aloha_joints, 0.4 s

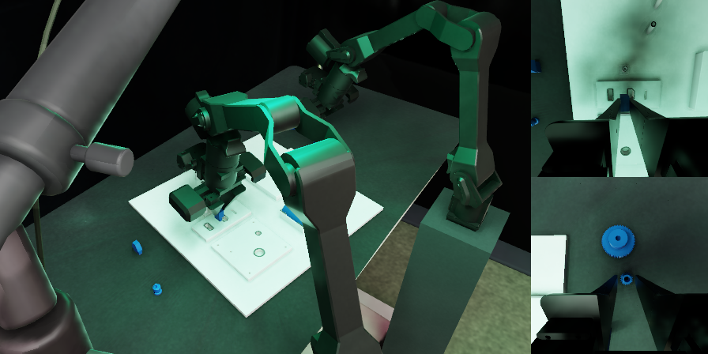R joints -11 106 68 -26 0 0, 419 -331 42, 43 -9 -90, -20 -98 0, 26. L joints -25 115 88 -51 -3 -15, 388 80 54, 20 -4 -98, -17 -99 0, 9. Camera -68 533 652, 46 -62 -63, -80 -60 0
[-0.430, 2.008, 1.530, -0.895, -0.049, -0.256, 0.11, -0.187, 1.852, 1.190, -0.459, 0.005, 0.006, 0.30]

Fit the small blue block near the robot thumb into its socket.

[-0.465, 2.040, 1.566, -0.900, -0.057, -0.286, 0.00, -0.187, 1.852, 1.190, -0.459, 0.005, 0.006, 0.30]
